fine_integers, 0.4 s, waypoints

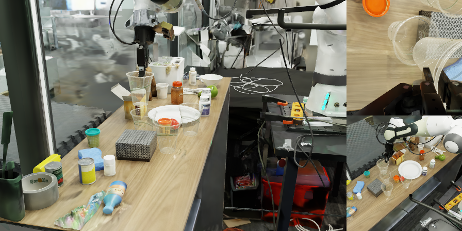R 657 224 231, -4 38 -92, -15 91 38, 6. Camera 275 1392 533, 21 -91 -35, -97 -23 0
65665,22380,23090,2457,-30657,-6130,611

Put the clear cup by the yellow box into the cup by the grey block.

64797,22419,19543,2361,-30449,-5918,694
